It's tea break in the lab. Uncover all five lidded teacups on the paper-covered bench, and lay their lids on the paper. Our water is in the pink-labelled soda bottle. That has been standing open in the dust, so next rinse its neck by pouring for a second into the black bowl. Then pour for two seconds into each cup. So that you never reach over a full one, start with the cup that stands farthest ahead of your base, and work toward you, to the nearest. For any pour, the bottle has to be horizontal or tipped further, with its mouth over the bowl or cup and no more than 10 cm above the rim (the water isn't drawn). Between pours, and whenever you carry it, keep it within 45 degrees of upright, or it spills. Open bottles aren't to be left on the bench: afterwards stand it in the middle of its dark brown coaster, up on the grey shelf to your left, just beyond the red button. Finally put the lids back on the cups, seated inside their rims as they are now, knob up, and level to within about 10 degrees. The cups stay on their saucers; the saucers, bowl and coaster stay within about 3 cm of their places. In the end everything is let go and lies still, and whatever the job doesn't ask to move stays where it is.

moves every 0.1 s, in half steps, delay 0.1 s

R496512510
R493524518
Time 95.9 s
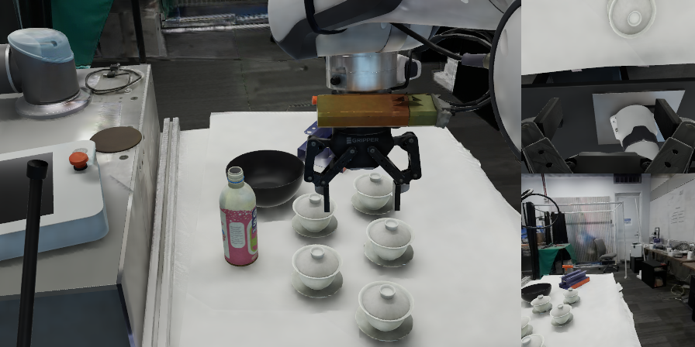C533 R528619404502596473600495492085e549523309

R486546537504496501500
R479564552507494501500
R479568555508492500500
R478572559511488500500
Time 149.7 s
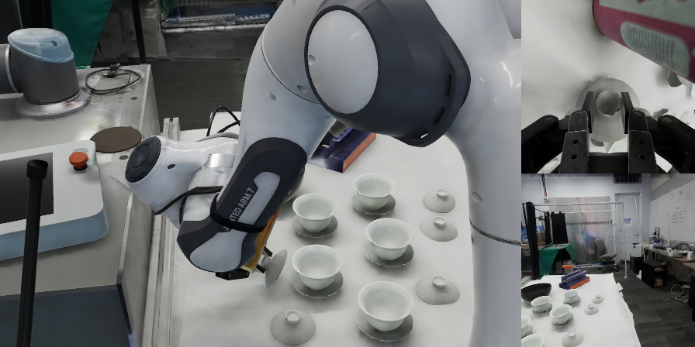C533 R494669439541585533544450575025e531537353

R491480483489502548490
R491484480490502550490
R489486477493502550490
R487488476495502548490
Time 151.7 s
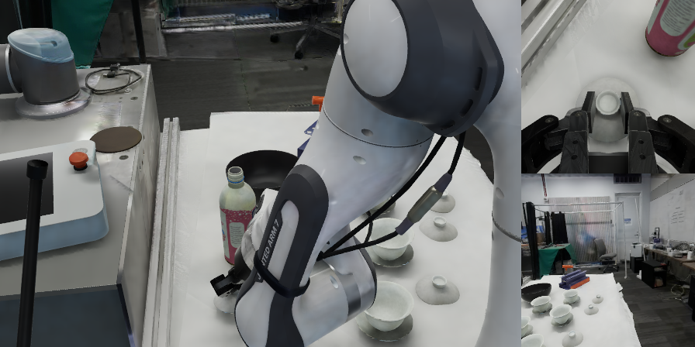C533 R481671426465582545581502559025e537535351

R501518518
R500512520
R500510520
R501510521
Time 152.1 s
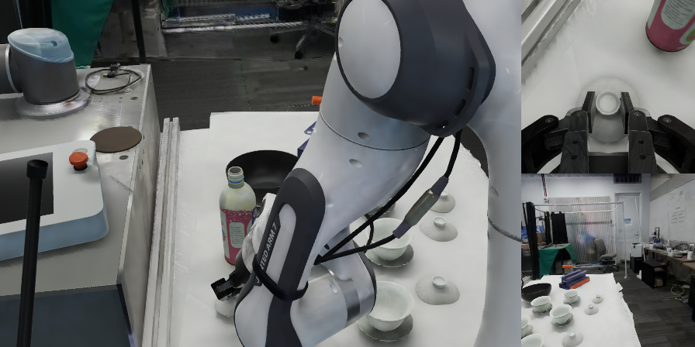C533 R481673426465582545581503558025e536535352

R501510521
R500508520
R497508514
R497506508
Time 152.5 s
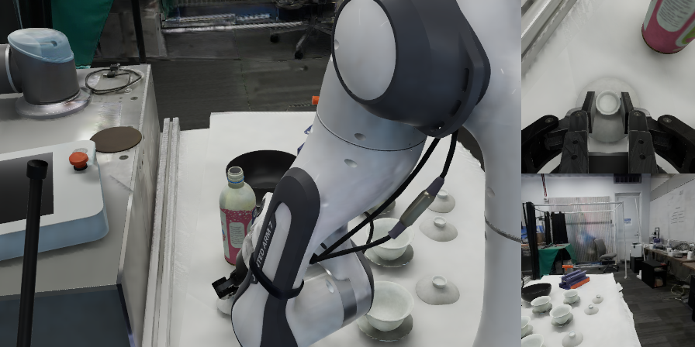C533 R481673428466582546581501558025e536536353

R499504504
hold
hold
hold
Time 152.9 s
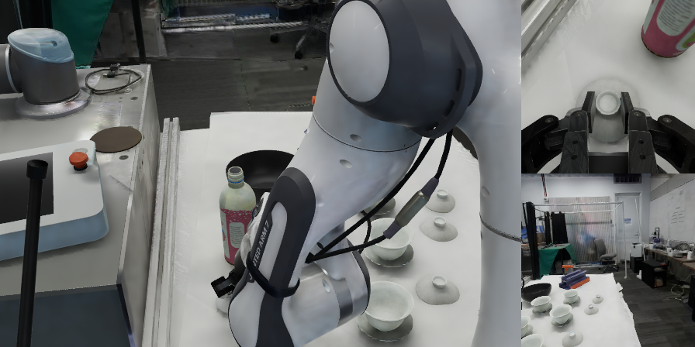C533 R481674429466582546581501558025e535537354

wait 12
R503498497500500500540
R503496497500500500540
R503484497500500500540
R501470501500500500540
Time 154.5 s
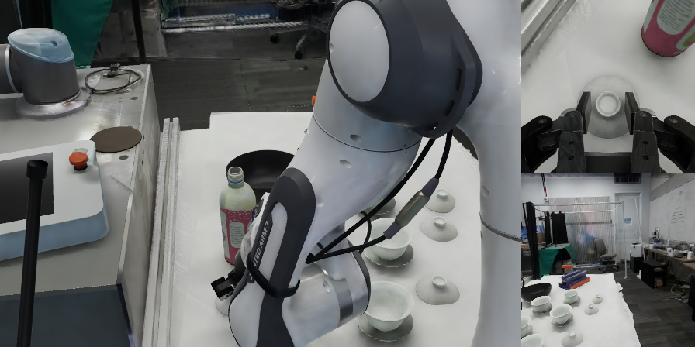C533 R481674429466582546581501558038e535537354

R509438514506504503540
R516410527509510506535
R527384541514516508527
R536370549518522513519
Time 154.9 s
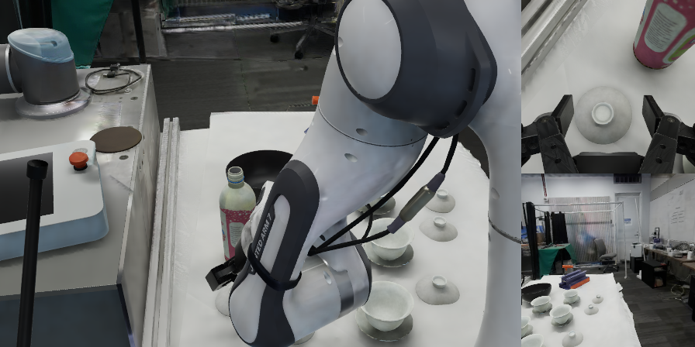C533 R481667432466580550582500557070e537534350

R540368551520526511510
R541372552520526514500
R533394541516518510500
R526416531513512507500
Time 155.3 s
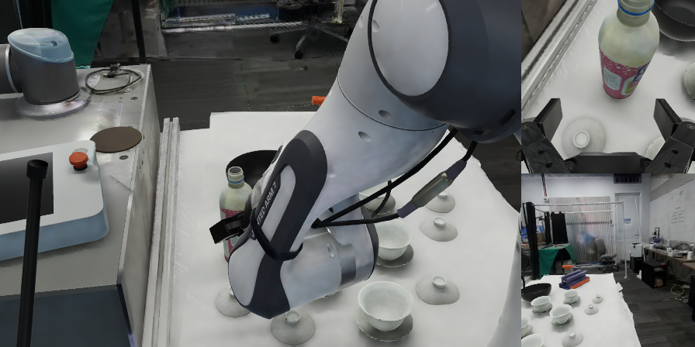C533 R487649441468572562589500546085e540529341

R516448515506508503500
R509474506
R503490497
R500496494
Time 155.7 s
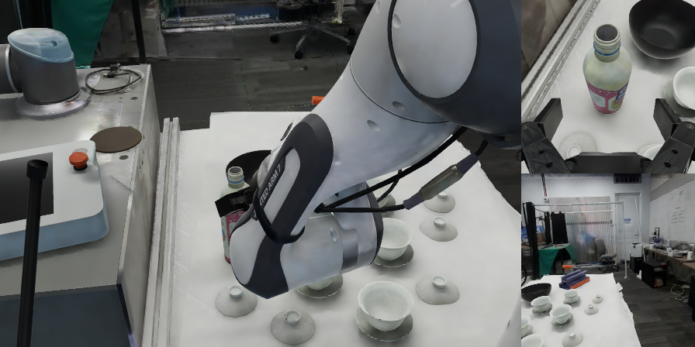C533 R489641445469568567591500542085e542527337

R497496494
R499496496
R499494496
R500494497
